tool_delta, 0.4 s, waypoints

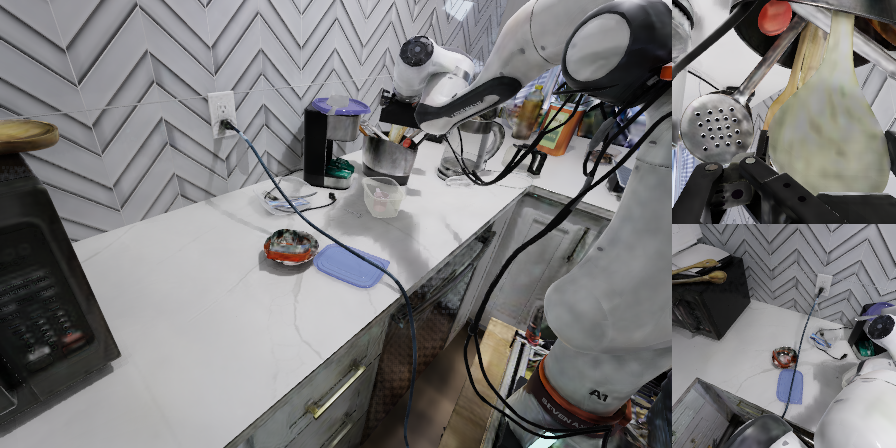R 229 250 1053, 16 57 81, -97 -6 24, 81. Camera 504, 4 55 84, 100 -7 0

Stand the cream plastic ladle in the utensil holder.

R511507514498499501459
